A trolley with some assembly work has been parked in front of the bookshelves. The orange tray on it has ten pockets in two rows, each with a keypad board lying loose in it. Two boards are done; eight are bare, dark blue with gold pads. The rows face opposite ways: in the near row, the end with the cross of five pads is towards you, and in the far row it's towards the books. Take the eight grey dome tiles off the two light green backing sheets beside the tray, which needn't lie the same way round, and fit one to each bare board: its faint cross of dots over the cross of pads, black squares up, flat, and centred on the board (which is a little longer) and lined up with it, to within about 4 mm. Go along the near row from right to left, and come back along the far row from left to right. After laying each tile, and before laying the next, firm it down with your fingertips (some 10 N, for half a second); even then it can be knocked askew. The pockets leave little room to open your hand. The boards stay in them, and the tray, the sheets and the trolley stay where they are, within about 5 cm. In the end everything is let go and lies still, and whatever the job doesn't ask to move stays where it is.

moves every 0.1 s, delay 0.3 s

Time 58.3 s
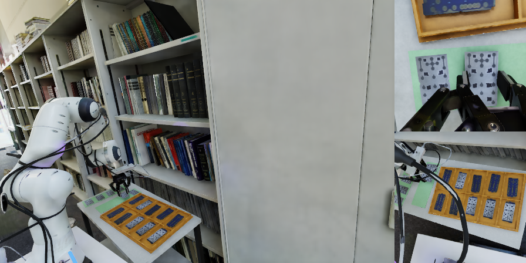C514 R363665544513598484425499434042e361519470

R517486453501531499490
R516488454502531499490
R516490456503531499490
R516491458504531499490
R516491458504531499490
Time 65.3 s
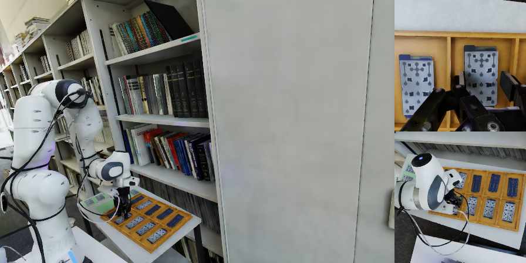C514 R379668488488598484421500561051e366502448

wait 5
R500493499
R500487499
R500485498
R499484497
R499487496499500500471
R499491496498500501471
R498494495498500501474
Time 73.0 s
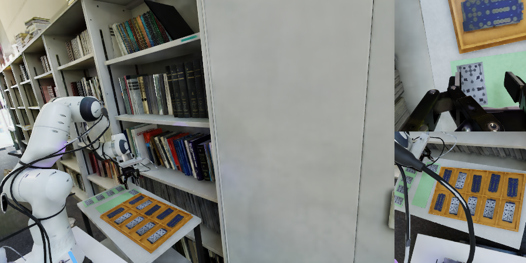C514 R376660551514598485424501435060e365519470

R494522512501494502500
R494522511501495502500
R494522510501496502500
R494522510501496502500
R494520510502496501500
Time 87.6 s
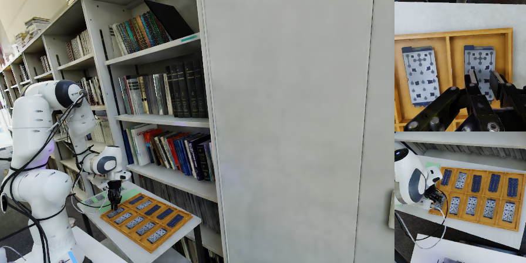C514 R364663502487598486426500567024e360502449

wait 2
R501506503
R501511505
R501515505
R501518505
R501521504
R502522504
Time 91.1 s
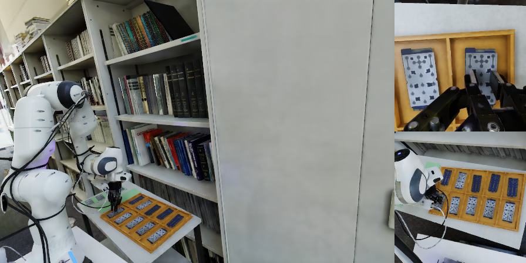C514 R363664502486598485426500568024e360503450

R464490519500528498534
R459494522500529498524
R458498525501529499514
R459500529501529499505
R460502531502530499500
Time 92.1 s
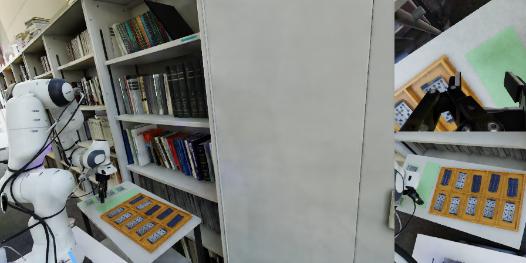C514 R344655515486599492478505597060e352500446

R465511534502530498500
R465511534502529498500
R466511534502529497500
R466512534501528497500
R465513535501528497500
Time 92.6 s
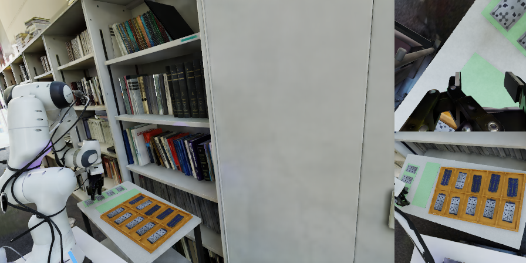C514 R331655523487599497510504599060e348502450

R466514534502527497500
R476515527502521498500
R479517523501518498500
R483518521501517498500
R484518521501516497500
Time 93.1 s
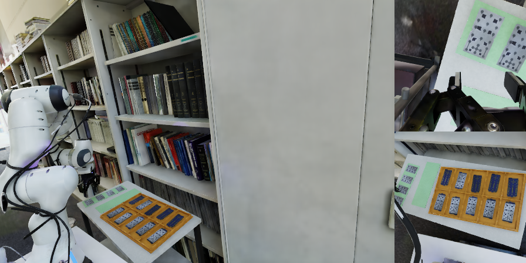C514 R317655534489599501546504589060e341506454

R485517519502514498500
R487518516502513498500
R490518514502512498500
R492518513502511498500
R492518513502510498500
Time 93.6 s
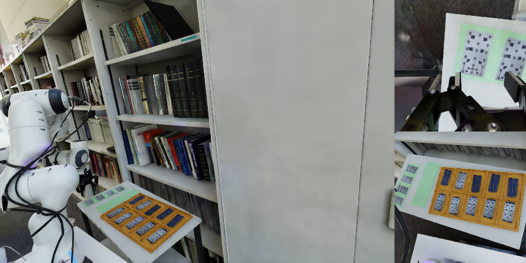C514 R311657539491600503562503578060e336509458

R492518513502510498500
R492517513502510498500
R493515511502507498500
R495513509502505499500
R497512508502503499500
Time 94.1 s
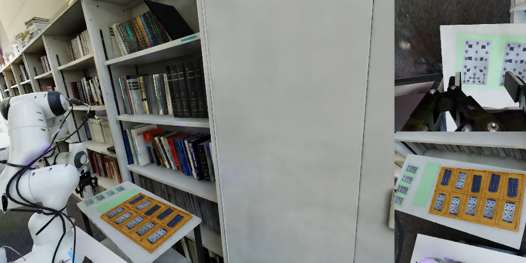C514 R309660541493600503571503570060e333511460

R498510507503502499500
R498510507503502499500
R497510507503501499500
R497509506
R497507504
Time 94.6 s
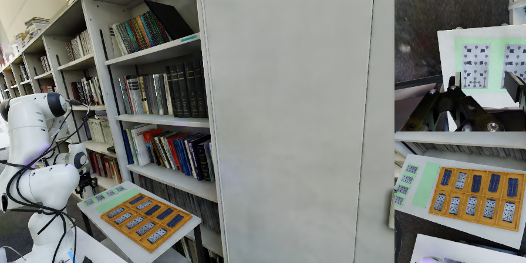C514 R308661542494600503574502567060e331513461

R499504503
R500501502
hold
R500498500
R500498499
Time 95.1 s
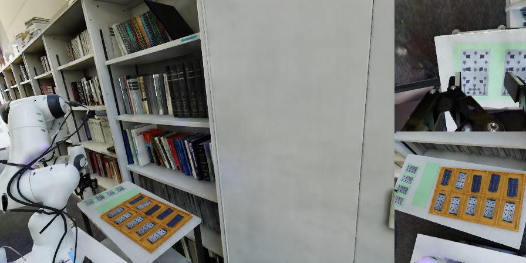C514 R307664543495600506574500567060e330514462

R500498498
R500498498
R500498498
R500498498
R500498498
R500498498
R500498498
R500498498
R500499498
R500499498
R500500498
R500500497
R499505495
R498509494499501500500
R497510495
R496512497
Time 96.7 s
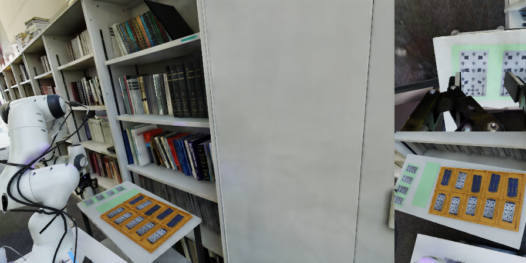C514 R308663543495600506575500567060e330514462

R495513500
R495515501
R496517502
R496517503
R496515504e489511507
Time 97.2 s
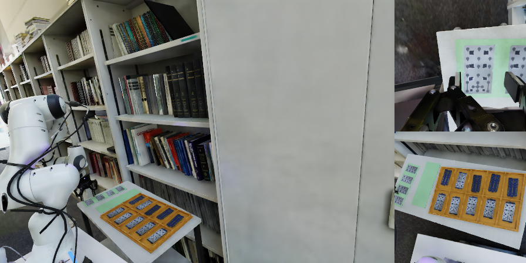C514 R308665541495600504575501567060e329515463

R497514505e489511507
R497511506
R499509507
R500508508
R501507509
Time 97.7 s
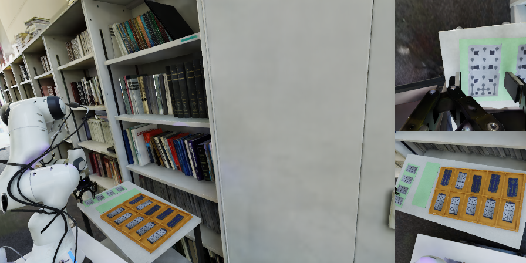C514 R307668540495600504576502565060e328516464

R501507509
R500507508
R499507507
R499506506
R499504504
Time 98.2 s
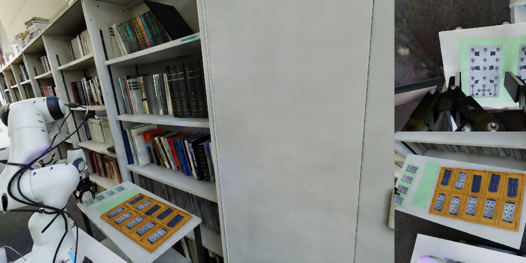C514 R307668540495600504576501565060e327517464

R500501503
hold
hold
R500498499
R500499498
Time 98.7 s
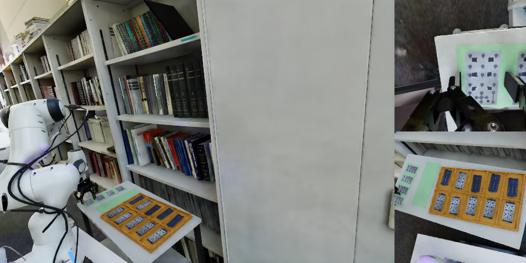C514 R306671542495600505575500566060e326518465

R500499498
R500499498
R500499498
R500499498
R500499498
R500499498
R500499498
R500499498
R500499498
R500499498
R500499498
R500499498500500501471
R500499498500500501471
R499498499500500500473
R500499498500500500484
R500501498500500500488
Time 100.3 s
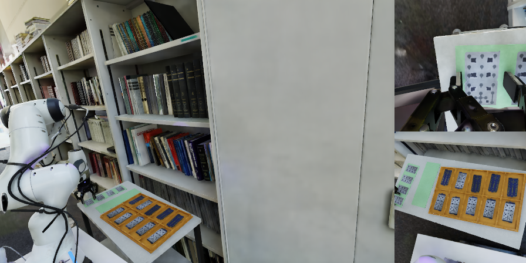C514 R307671542495600505575500566057e326518465

R499500499500500500488
R499500500500500500488
hold
hold
hold
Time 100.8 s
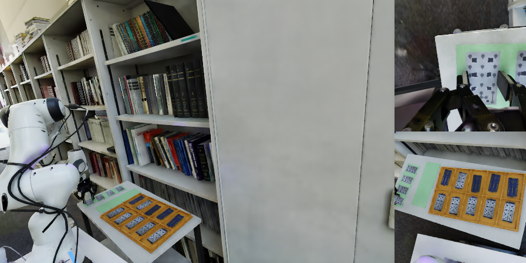C514 R307670541495600505575500566042e326518465

hold
R500490501
R500479501
R506471500500493500490
R513467497499485500490
R527470494499479499490
R538475493498476499490
R545483491498474499490
R548489490498474499490
R548493490498474499490
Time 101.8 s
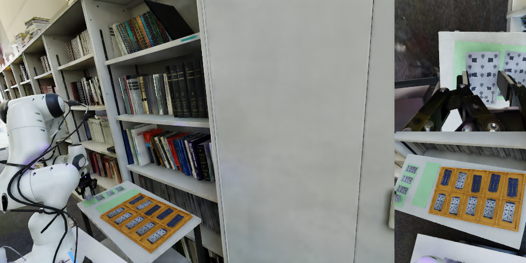C514 R309661542493600506566500575042e330513461

R548496490498473499490
R546497491498473499490
R546498491499473499490
R546498491499473499490
R546498491498473499490
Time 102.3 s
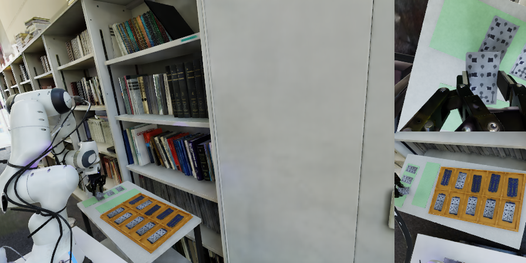C514 R327658540492600504539500592042e340509459

R546497491498473499490
R546497492498473499490
R546497492498474499490
R546498492498474499490
R546498492498473500490
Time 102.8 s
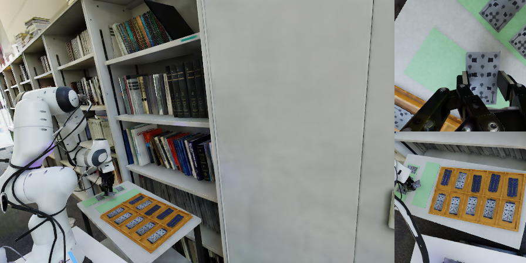C514 R345658538492600502507499600042e349508459

R546498493498473500490
R547498494498473500490
R547498495498473499490
R547499496498474499490
R544500497498475500490
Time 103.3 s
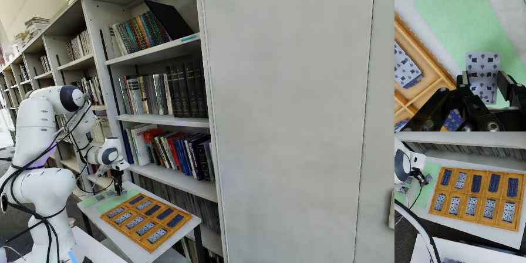C514 R362658535492600499475499597042e356507458

R533501499498481500490
R528505501498483500490
R524508502498484500490
R523510502497485500490
R522511502497487500490
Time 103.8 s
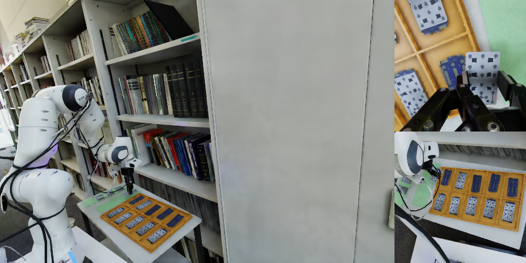C514 R377657533493600498451499587042e362507457

R519512503497488500490
R516512503498488500490
R514512503498489499490
R513512503498490499490
R513512504498490499490
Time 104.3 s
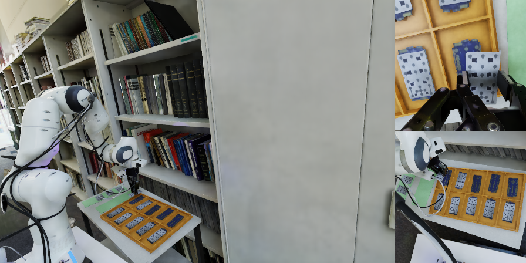C514 R385659532493600496436499577042e365509458

R513512505498490500490
R511510505498493500490
R509508505498495499490
R507507505498497499490
R506506505
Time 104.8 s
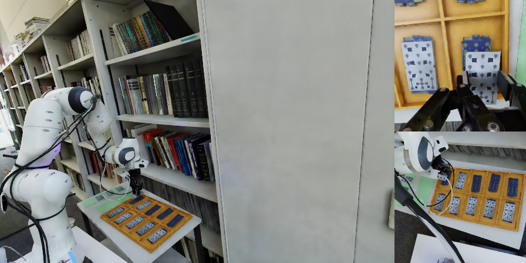C514 R387661531494600495428499570042e367510459

R506505504
R506505504
R506505503
R505504502
R503502501
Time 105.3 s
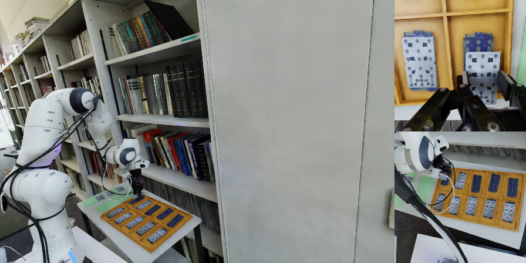C514 R388662532495600495426499568042e368511460

hold
hold
hold
hold
hold
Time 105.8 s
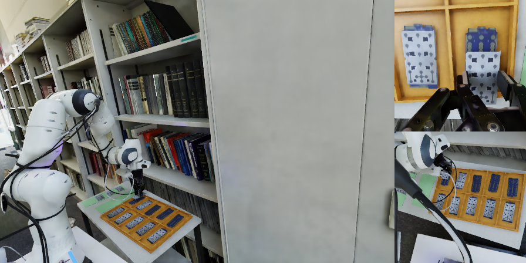C514 R389663533495600493426501567042e369512462

hold
hold
hold
hold
hold
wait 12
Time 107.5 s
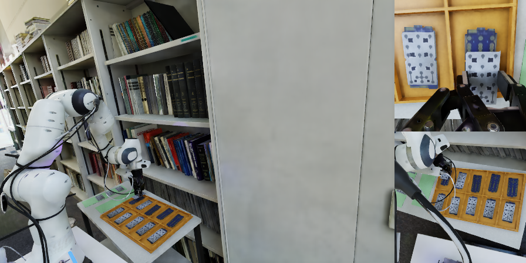C514 R389663533495600493426501567042e368512462

R497502496
R493504493
R493504493
R493505494
R494505496
R495506497
R497505500
R498506501
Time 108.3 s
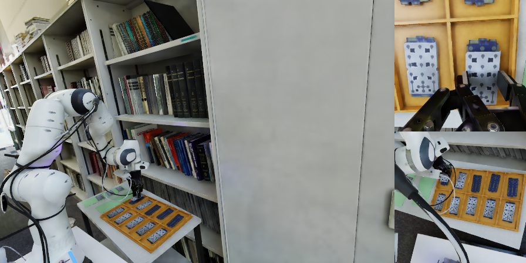C514 R387664529494599491426502567042e368512461

R499508502
R500508503
R500508504
R500507506
R500507506
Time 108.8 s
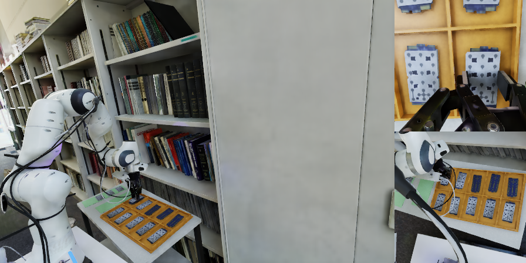C514 R386666527494599491426502567042e367512461

R501507507
R501507507
R501507507
R501507506
R500506505
R500505503
R499503503
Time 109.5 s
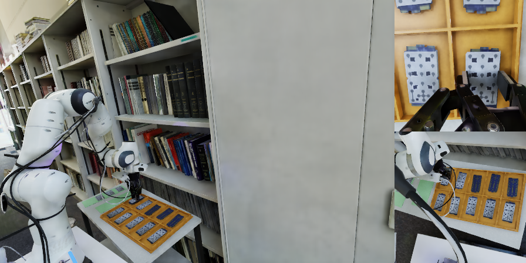C514 R386666528495600492426502567042e367512462

R499501502
R499500502
R499499502
R499499502
hold
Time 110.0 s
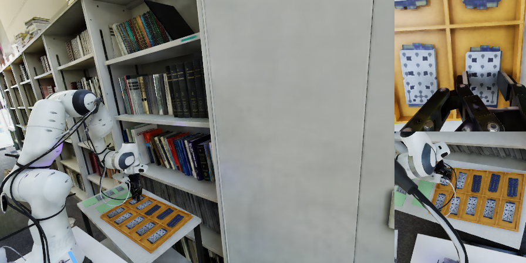C514 R386668528495600493426501567042e368513463

hold
hold
hold
hold
hold
hold
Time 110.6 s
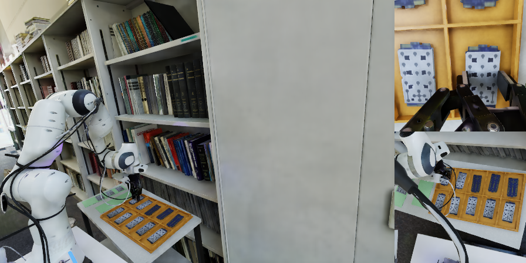C514 R386668529495600494426501567042e368513463

R500500499499500501514
R500500499499500501510
R500500499499500501510
hold
hold
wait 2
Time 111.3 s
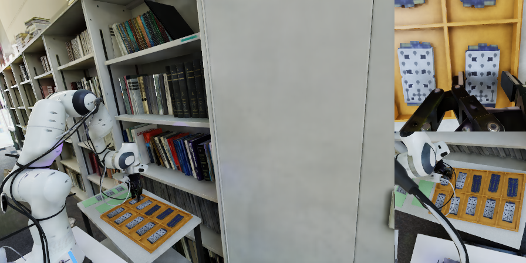C514 R386667529495600494426501567052e368513463

hold
hold
hold
hold
R500494500
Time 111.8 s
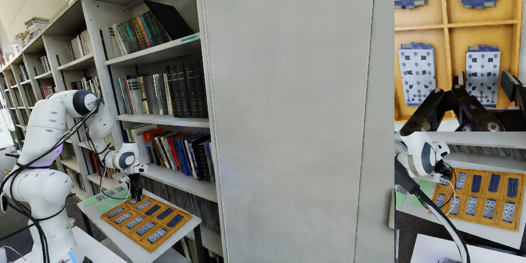C514 R386668529495600493426501567052e368513463

R501488501
R501485501
R500484500
R500486499501499499471
R499489497501499499471
R499492496501499499474
R499493495500499499484
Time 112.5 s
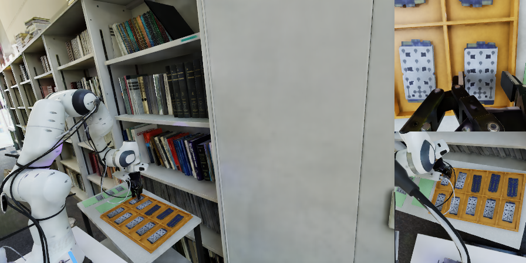C514 R386666530494600493426501567051e368512462

R499494495500500499494
R499494495
R499494495
R499495495
R499497496
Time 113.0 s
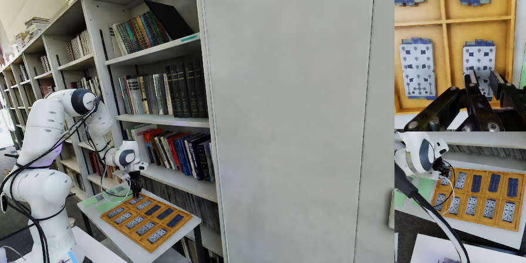C514 R386664530494600493426501567024e368512461

R500499498
hold
R501501500
R503507503
R503511505
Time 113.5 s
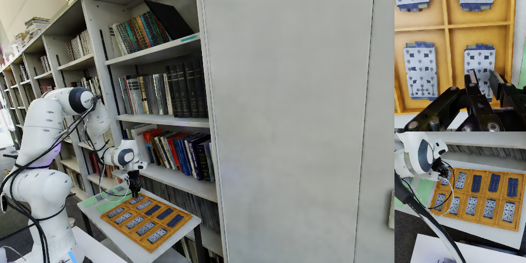C514 R385663529495600493426501567024e367510460

R503515505
R502519505
R502522505
R503523506
R503522508
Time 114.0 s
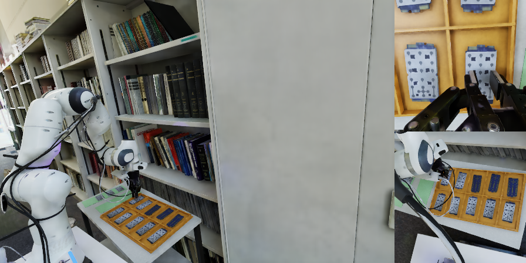C514 R385664528495600492426501567024e367510460

R504518509
R504517509
R503520508
R503522508
R503525507
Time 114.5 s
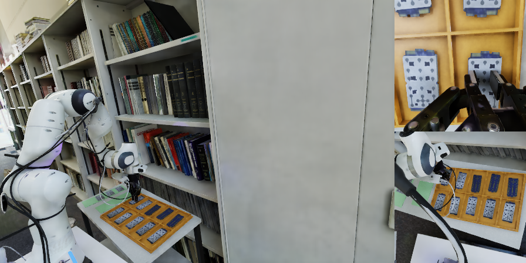C514 R385667527494599491426502567024e367512462

R503526507
R503526507
R503526507
R503526507
R503526507
R503526507
R503526507
R503526507
R503526507
R503526507
R503526507
R503526507
R503526506
R503526506
R503526506
R503510508
R504494510
R504488509
R504482509
R498479508501508500500
R492478507501516500500
R481481509500523500536
R471485510500526500536
R462490511500527501534
R459494512500528501524
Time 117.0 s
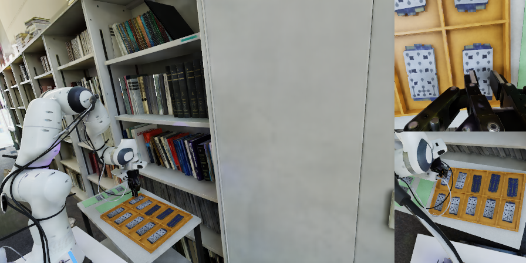C514 R385662529495600493430501571024e366510459

R458498512500528501514
R460500513500529500505
R461501514500529500500
R461501516501529500500
R462501519502529500500
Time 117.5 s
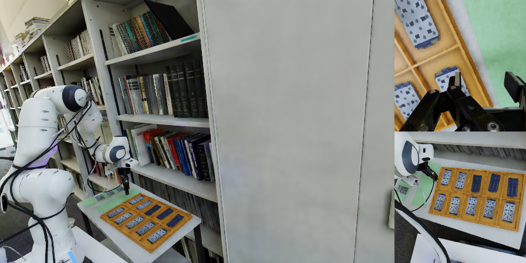C514 R370658534493600495459502591060e359508458

R462501522502529500500
R463501523503529500500
R462502524503529500500
R462504524503529500500
R462505525502529500500
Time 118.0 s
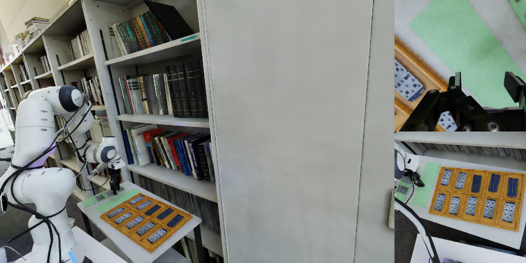C514 R356657537493600496490503599060e353508459

R462507525502529500500
R462508526502529500500
R462511527502529500500
R462513527502529500500
R463519527503529500500
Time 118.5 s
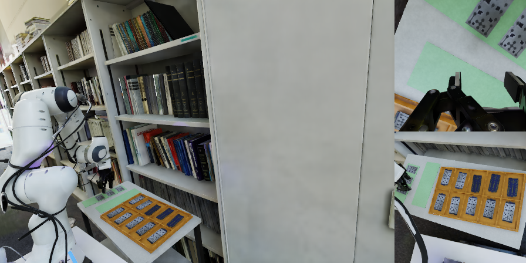C514 R340655541493600499524503597060e346508459

R467524526503527500500
R476524523502521500500
R483526521502518500500
R489526520502517500500
R491525518503516500500
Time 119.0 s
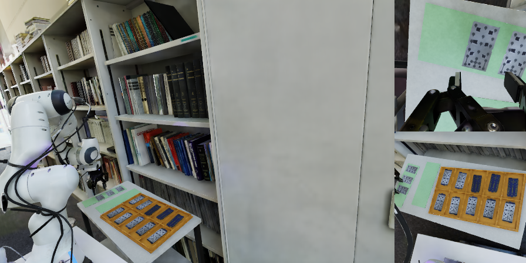C514 R324657547493600502558502581060e338511461

R492524517503514500500
R493520515503511500500
R495519514503507500500
R497518514502505500500
R499518513502503500500
